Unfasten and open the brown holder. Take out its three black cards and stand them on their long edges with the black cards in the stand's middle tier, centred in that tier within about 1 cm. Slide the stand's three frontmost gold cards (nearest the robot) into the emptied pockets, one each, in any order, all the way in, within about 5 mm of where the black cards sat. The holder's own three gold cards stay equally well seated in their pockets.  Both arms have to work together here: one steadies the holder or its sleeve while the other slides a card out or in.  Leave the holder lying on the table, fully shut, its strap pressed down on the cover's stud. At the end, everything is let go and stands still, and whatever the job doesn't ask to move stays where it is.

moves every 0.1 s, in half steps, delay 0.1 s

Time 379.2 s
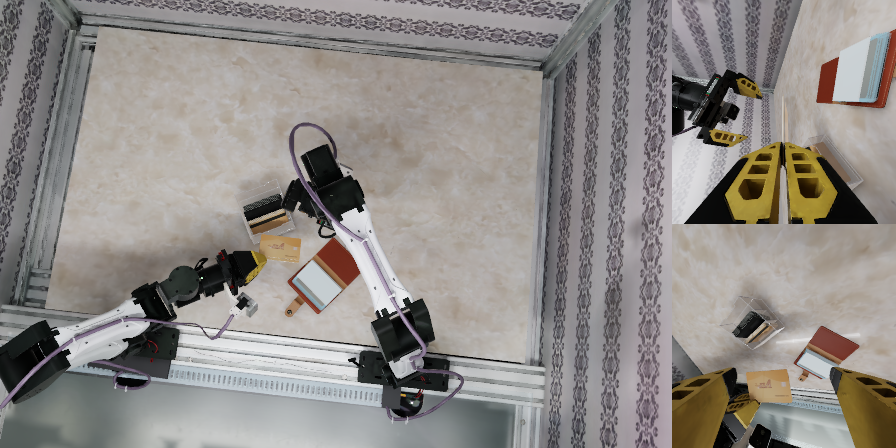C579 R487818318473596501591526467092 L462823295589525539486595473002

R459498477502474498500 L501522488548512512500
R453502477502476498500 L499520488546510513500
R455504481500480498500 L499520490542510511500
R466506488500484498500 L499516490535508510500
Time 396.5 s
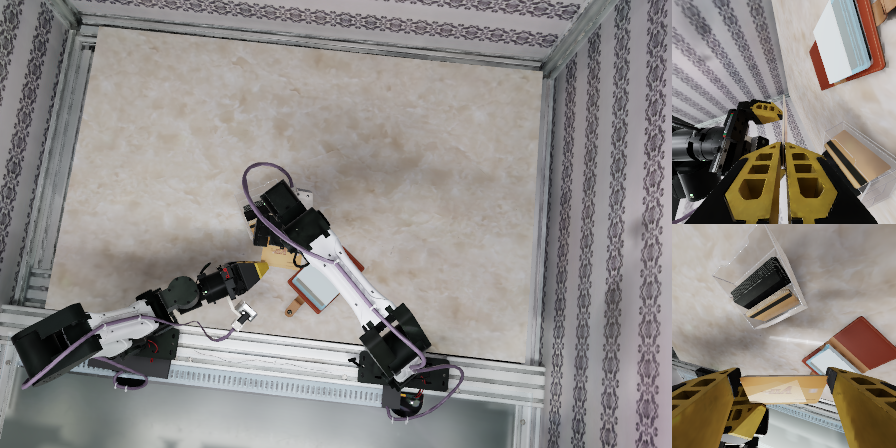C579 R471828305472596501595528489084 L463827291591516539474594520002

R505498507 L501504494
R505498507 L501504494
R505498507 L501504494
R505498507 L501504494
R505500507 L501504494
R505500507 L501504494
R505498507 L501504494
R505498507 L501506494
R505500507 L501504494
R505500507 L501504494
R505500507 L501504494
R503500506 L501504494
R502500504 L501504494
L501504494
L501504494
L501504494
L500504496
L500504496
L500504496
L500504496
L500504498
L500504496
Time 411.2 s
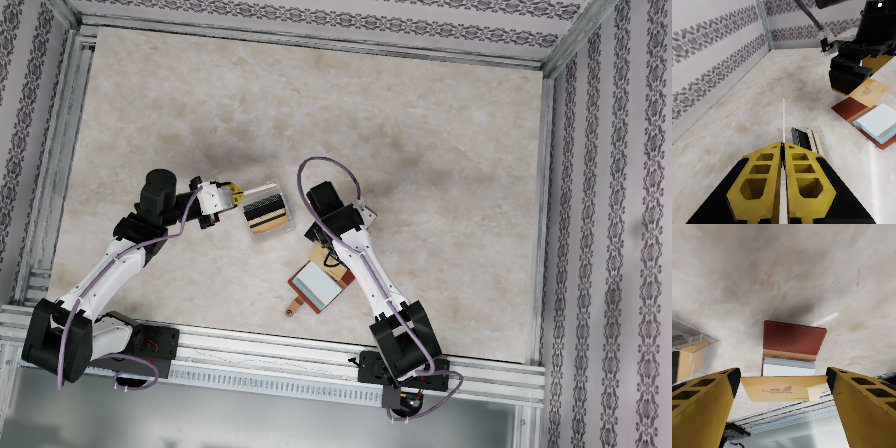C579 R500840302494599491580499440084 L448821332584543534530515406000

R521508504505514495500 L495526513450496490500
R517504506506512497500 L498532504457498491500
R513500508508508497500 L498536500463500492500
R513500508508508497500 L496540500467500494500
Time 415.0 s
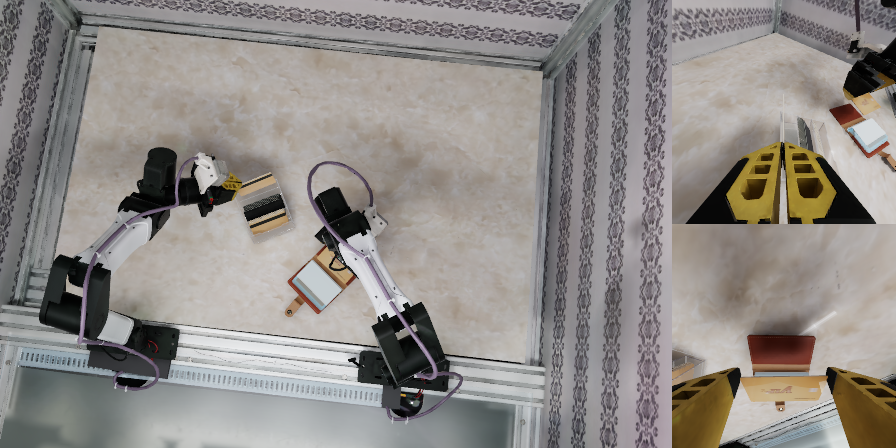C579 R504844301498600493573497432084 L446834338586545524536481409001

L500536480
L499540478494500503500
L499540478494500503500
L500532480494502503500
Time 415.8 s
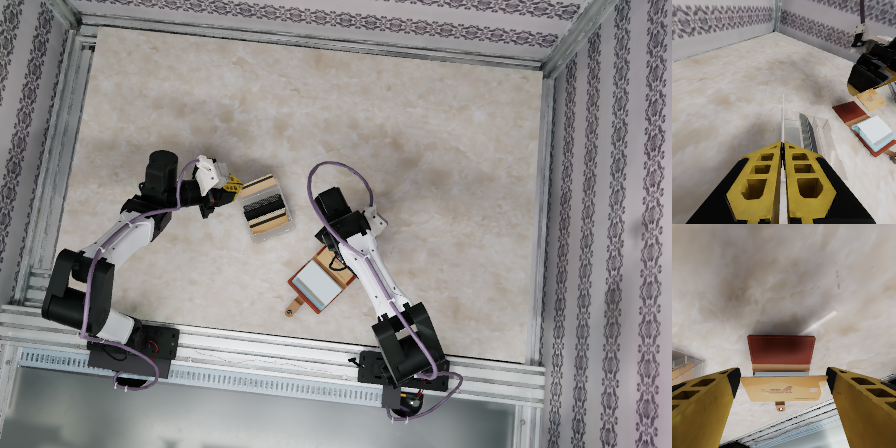C579 R504844301498600493573497432084 L446837338586544525536481408001

L500522480494500503500
L498518484494500503500
L499510492
L500504496
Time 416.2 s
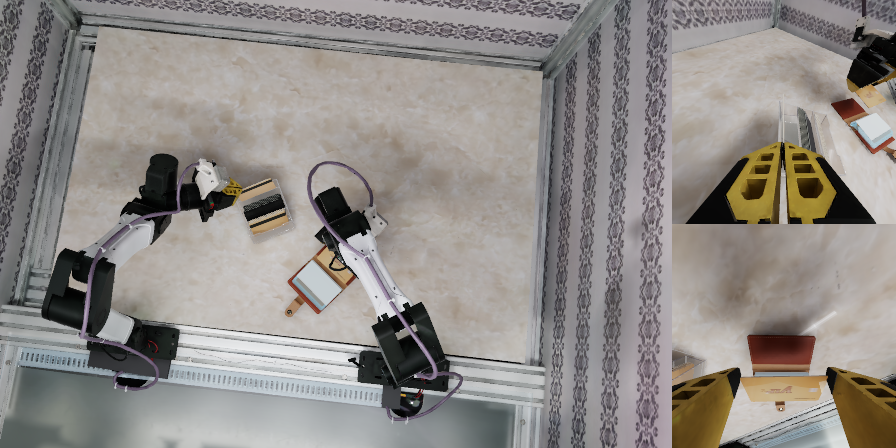C579 R504844301498600493573497432084 L445839336586545524536480409001

L500504496
L500504498
hold
hold
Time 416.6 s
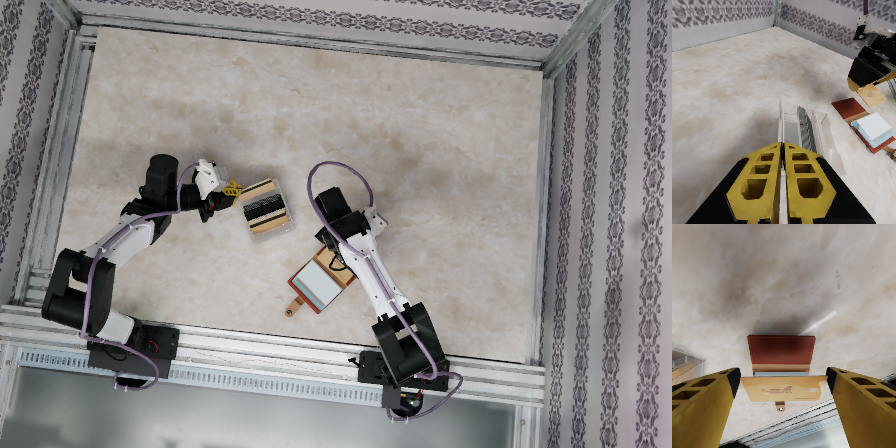C579 R504844301498600493573497432084 L445840336586546524536480409001

L502504498
L502506498
L502508498
L502510498
L502512500
L502512500
L502510502
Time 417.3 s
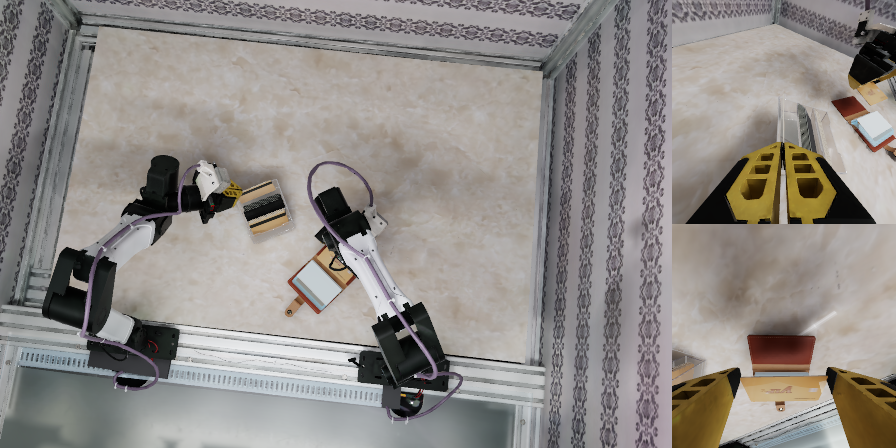C579 R504844301498600493573497432084 L445841336586546523536479409001

L502512500
L502514500
L502516498
L500500500500500500500
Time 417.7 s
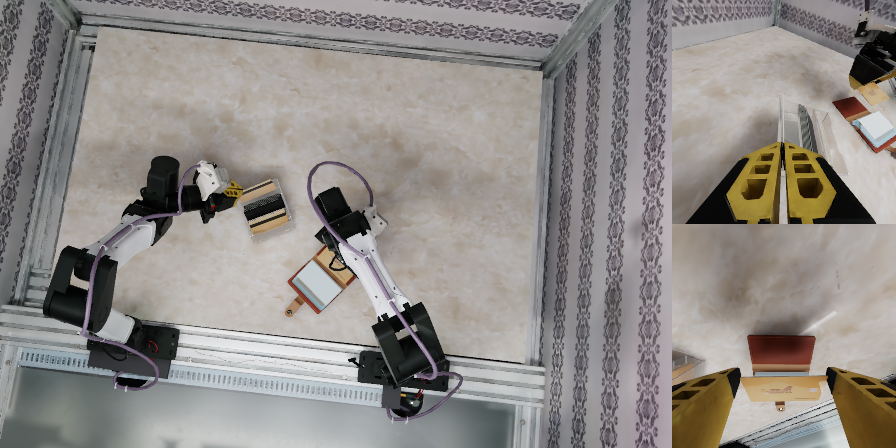C579 R504844301498600493573497432084 L445841336586545524536480409001

L500500500
hold
hold
L500500500500500500518
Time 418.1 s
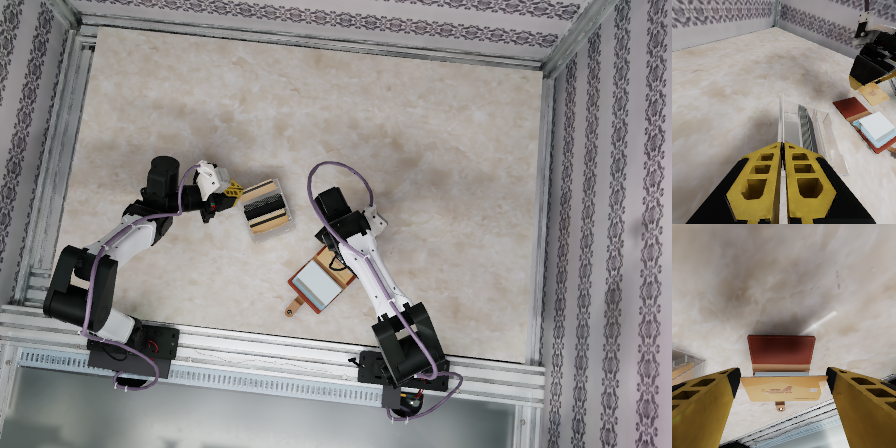C579 R504844301498600493573497432084 L445841336586545524536480409001

L500500500500500500518
L500500500500500500510
hold
hold
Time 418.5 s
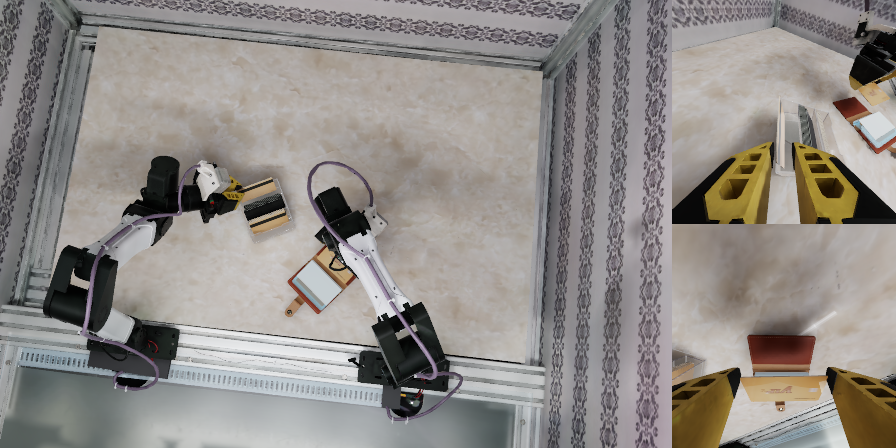C579 R504844301498600493573497432084 L445841336586545524536480409018

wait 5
L498484502
L496466502
L484444484
L474416467
L477418475508500497500
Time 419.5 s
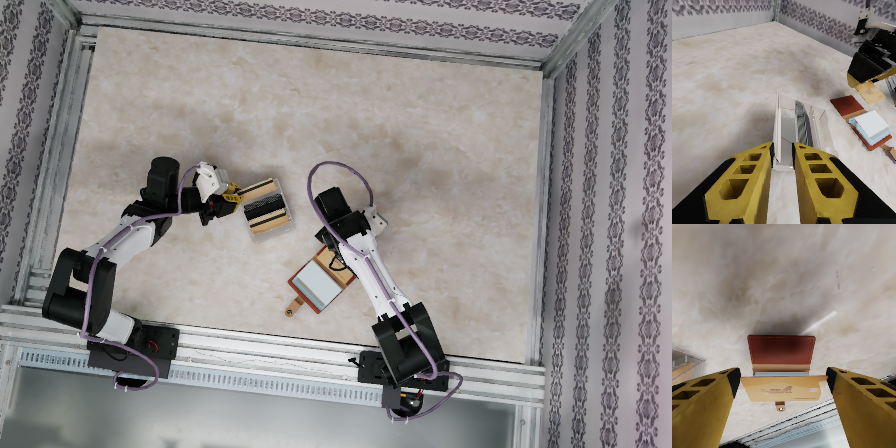C579 R504844301498600493573497432084 L445840334585547523536477410018

L484448482506502497500
L487488490
L489500493
L491496495
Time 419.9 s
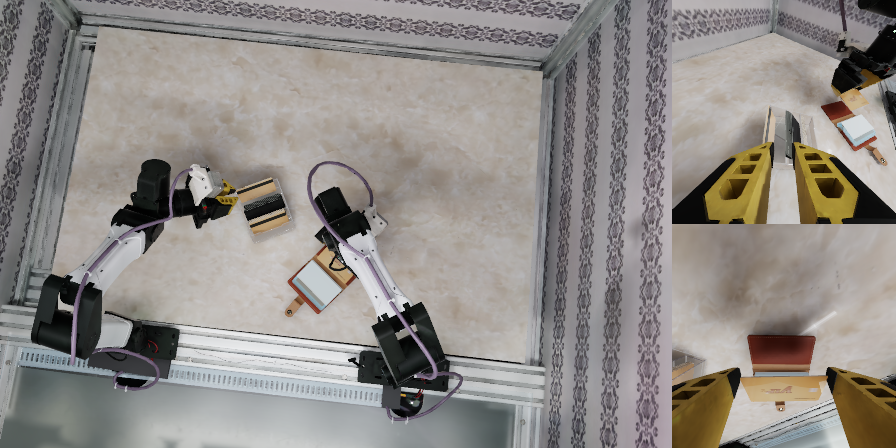C579 R504844301498600493573497432084 L444832332586545524536480409018

L492494497
L494492499
L498490498
L500490498
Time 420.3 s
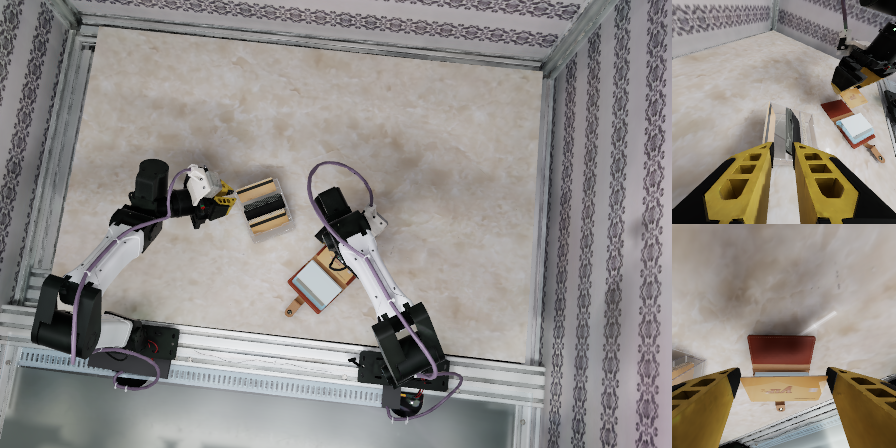C579 R504844301498600493573497432084 L442833331586546524536479409018

L502490500
L500490502
L500492502
L500492502
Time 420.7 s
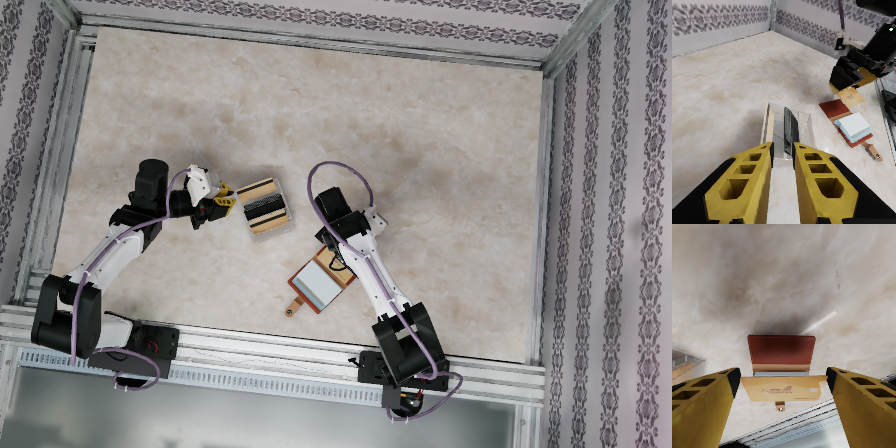C579 R504844301498600493573497432084 L443832331586545523535479409018

L500494502
L500496502
hold
hold
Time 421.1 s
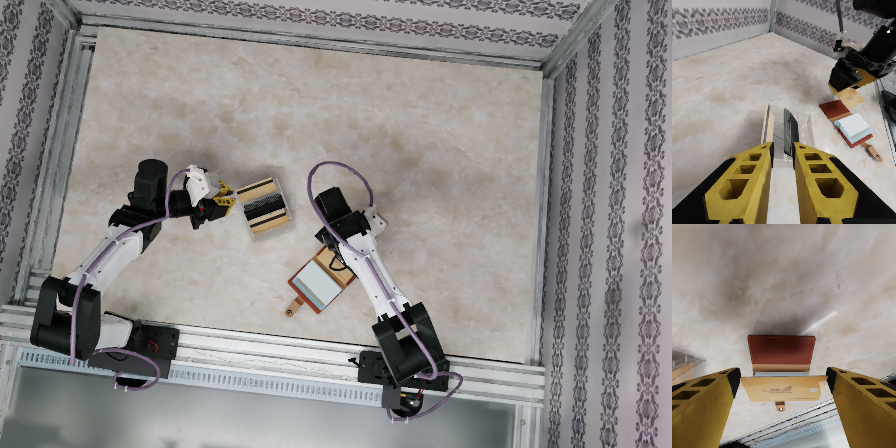C579 R504844301498600493573497432084 L443832331586545523535479409018

L499500472505504505495
L497502442509508509495
L496508414512512513493
L497518428508510513494
L499528426504510518495
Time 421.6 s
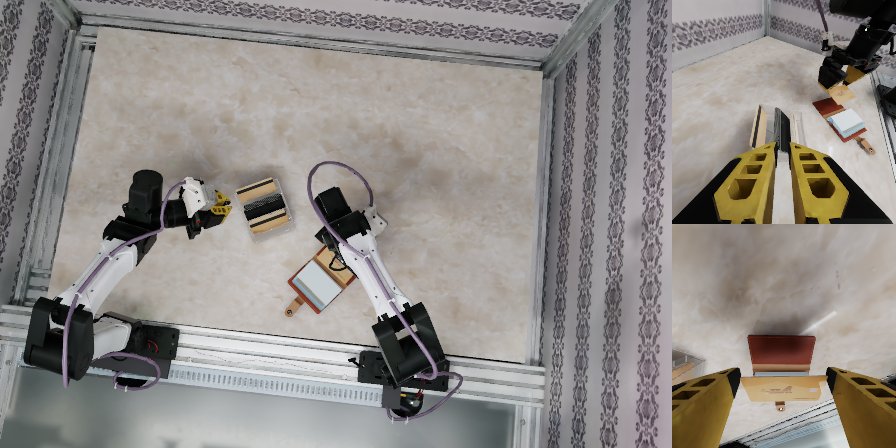C579 R504844301498600493573497432084 L442828324587544523532486406008

L497534422504510520495
L494536404507510521500
L495530426504508518500
L502532431504508520500
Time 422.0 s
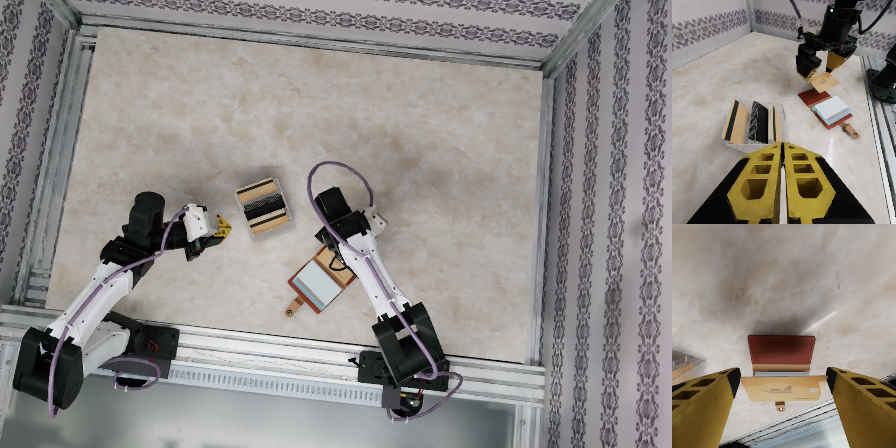C579 R504844301498600493573497432084 L442828311586547520526494404000

L509538428505508522500
L514542420505508524506
L532540434505506522500
L549540454504502520500
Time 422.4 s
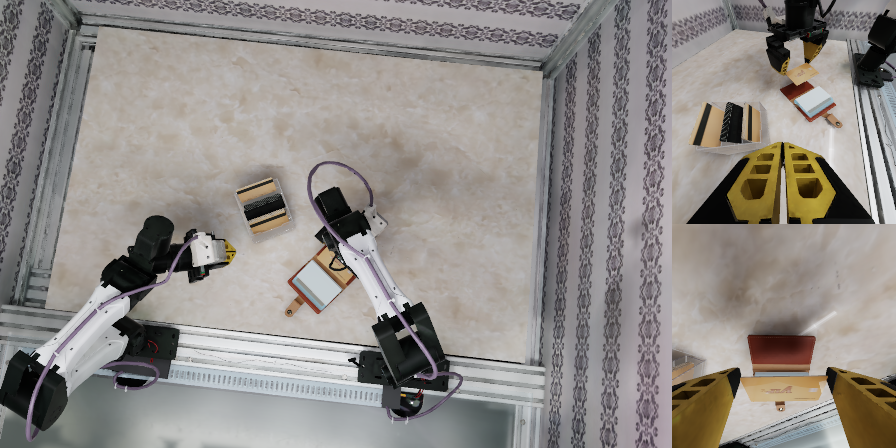C579 R504844301498600493573497432084 L446828299585551516517502402000

L562546466502498520500
L547538486504492516500
L552530496508490513500
L562520497511490509500
